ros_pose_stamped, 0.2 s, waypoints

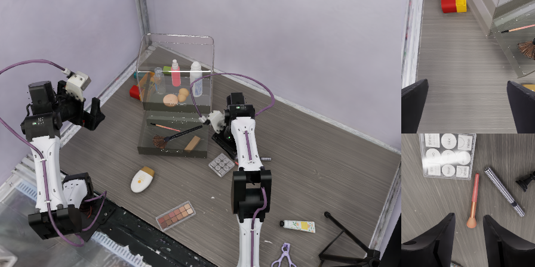R 385 -57 100, 8 19 -98, 99 -16 5, 32. L 194 365 275, 87 1 -50, 0 -100 -1, 89. Camera -231 -288 1215, 47 28 -84, 51 -86 0
right_pose: {position: {x: 0.3848, y: -0.0566, z: 0.0996}, orientation: {x: -0.755, y: -0.648, z: -0.091, w: 0.047}}
right_gripper: {position: 0.0323}
left_pose: {position: {x: 0.1944, y: 0.3653, z: 0.2751}, orientation: {x: -0.865, y: 0.004, z: -0.501, w: 0.006}}
left_gripper: {position: 0.0888}

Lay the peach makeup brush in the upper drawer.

right_pose: {position: {x: 0.3857, y: -0.0770, z: 0.0872}, orientation: {x: -0.774, y: -0.630, z: -0.053, w: 0.024}}
right_gripper: {position: 0.0327}
left_pose: {position: {x: 0.1944, y: 0.3653, z: 0.2750}, orientation: {x: -0.865, y: 0.004, z: -0.501, w: 0.006}}
left_gripper: {position: 0.0885}
